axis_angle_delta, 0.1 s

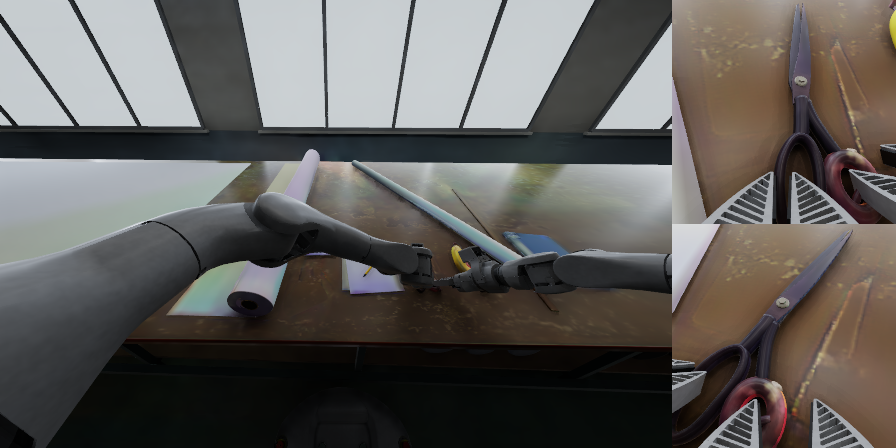R 524 -372 21, 53 22 -82, 28 -96 -7, 37. L 532 -283 22, 49 -36 -80, -33 -92 21, 9. Base. Camera 54 27 639, 81 0 -59, 0 -100 0

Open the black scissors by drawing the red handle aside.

right position: 0.2 -0.7 0.0; rotation: 0.13 0.03 0.99 1.3; gripper: 3.6
left position: 0.0 0.0 0.0; rotation: -0.64 0.34 0.69 0.1; gripper: 0.0
base: 0.0 0.0 0.0
